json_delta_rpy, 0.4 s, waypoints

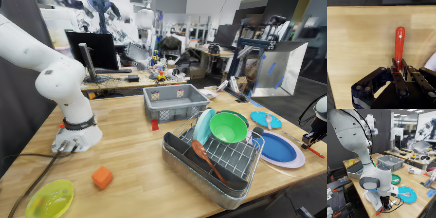R 407 -266 22, -3 -1 -100, 2 100 -1, 14. Camera 177 574 527, 80 -25 -55, -28 -96 3

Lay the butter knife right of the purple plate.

{"arm": {"position": {"x": 6.8, "y": -1.4, "z": -6.1}, "rotation": {"roll": 0.2, "pitch": -1.5, "yaw": 0.9}, "grip": 0.00}}
